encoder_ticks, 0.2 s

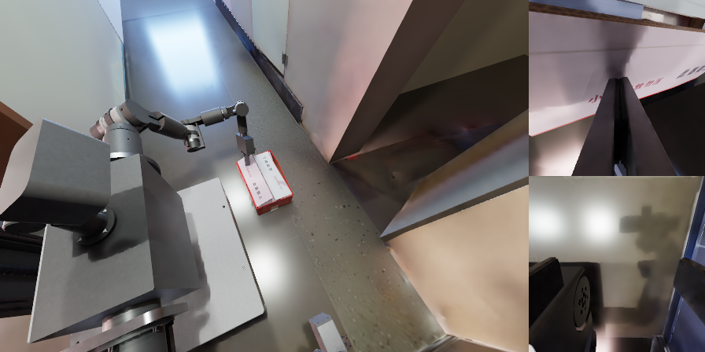R joints 146 -72 60 104 57 -137 -127, 341 -400 359, 0 0 -100, -1 -100 0, 86. L joints -112 -69 100 -75 -56 99 -12, 385 389 170, -13 -53 -84, 11 -85 52, 0. Camera 245 -207 1072, 19 46 -87, 92 -39 -1
3710,1234,2726,3226,2698,489,605,86,773,1262,3188,1199,1407,3176,1916,0

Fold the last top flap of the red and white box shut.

3710,1234,2726,3226,2698,489,605,86,765,1254,3196,1241,1414,3152,1940,0
